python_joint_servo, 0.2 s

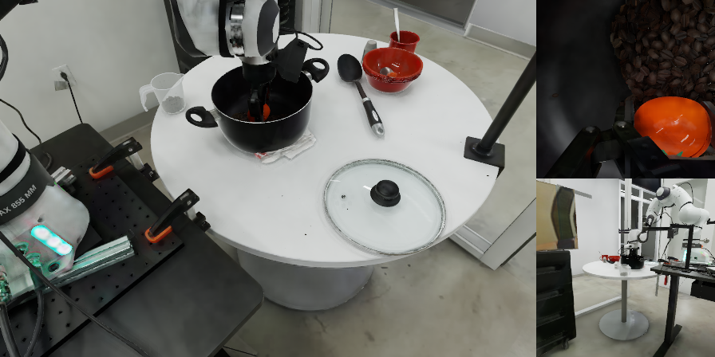R joints -24 42 22 -124 -45 160 -85, 521 30 44, 0 0 -100, -86 -51 0, 57. Camera 59 -467 582, 45 47 -76, 69 -72 -4
arm.servo_j([-0.426, 0.740, 0.377, -2.172, -0.788, 2.793, -1.485])
arm.gripper.move(0.057)

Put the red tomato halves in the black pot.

arm.servo_j([-0.428, 0.733, 0.380, -2.179, -0.786, 2.792, -1.487])
arm.gripper.move(0.017)
